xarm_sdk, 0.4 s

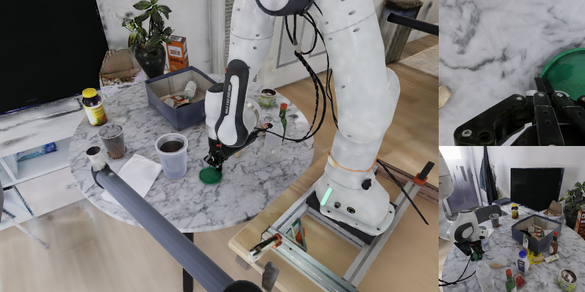R 396 111 17, 0 0 -100, 4 100 0, 2. Camera -185 681 827, 54 -53 -65, -70 -71 0
arm.set_servo_cartesian([396.1, 111.4, 17.3, -179.9, -0.3, 177.5])
arm.set_gripper_position(23)

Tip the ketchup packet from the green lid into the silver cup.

arm.set_servo_cartesian([396.0, 112.1, 17.3, -179.8, -0.3, 177.5])
arm.set_gripper_position(211)
